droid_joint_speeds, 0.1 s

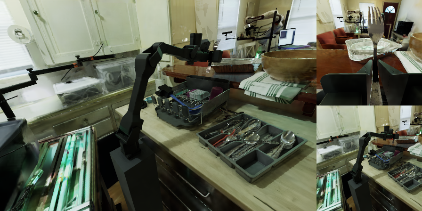R joints 5 119 102 5 4 -1, 632 40 297, 98 1 -21, 2 -100 3, 8. Camera -168 -459 442, 53 73 -43, 77 -63 -11

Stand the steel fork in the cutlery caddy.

[0.38, 0.55, 0.34, 0.58, 0.16, 0.37, 0.96]
